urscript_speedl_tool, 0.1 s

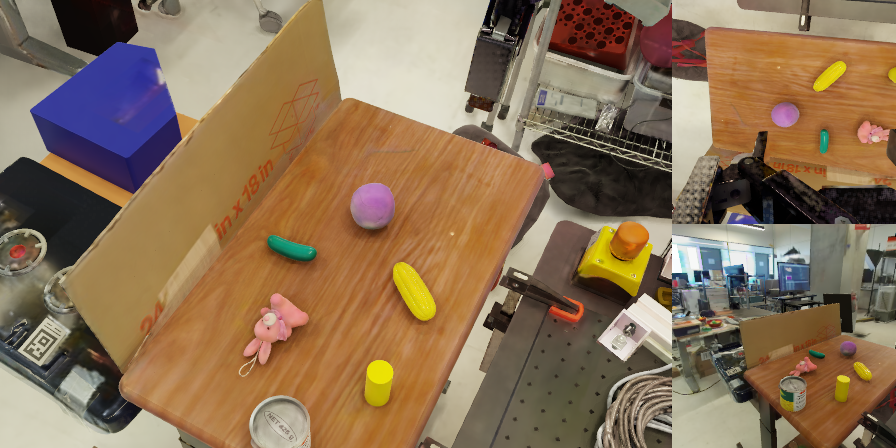R 143 415 510, 1 98 17, -38 16 -91, 88. Camera 797, 0 78 63, 100 0 0

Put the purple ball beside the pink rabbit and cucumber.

speedl(in_tool([-0.168, -0.017, 0.231, -0.19, 0.09, 0.72]), a=5)
rq_move(0)
